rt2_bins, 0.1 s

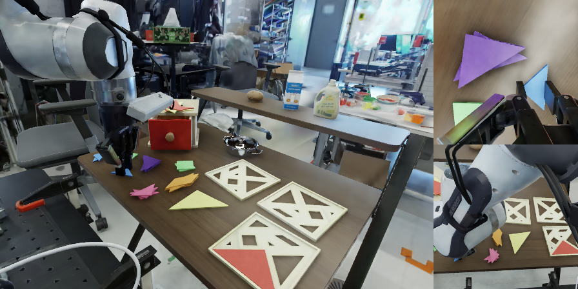R 464 172 13, 0 0 -100, -84 -54 0, 28. Camera 249 -348 318, 65 64 -41, 71 -70 4

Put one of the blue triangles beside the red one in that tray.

0 128 128 128 128 128 128 249
